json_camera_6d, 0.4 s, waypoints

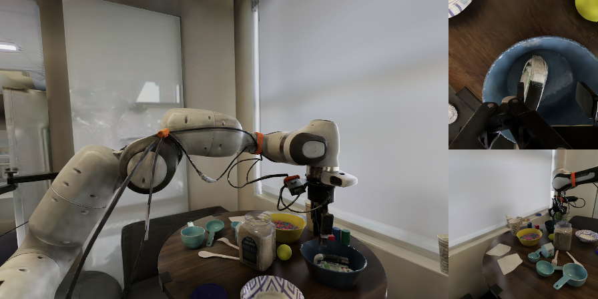R 285 264 649, -1 100 4, 16 -4 99, 60. Camera 425, -2 -100 -7
{"arm": {"position": [0.285, 0.264, 0.649], "rotation": [-0.987, -0.016, 0.159, 0.159, -0.039, 0.986], "gripper": 0.060}}

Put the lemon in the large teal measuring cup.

{"arm": {"position": [0.246, 0.262, 0.707], "rotation": [-0.926, -0.117, -0.360, -0.366, 0.035, 0.930], "gripper": 0.065}}
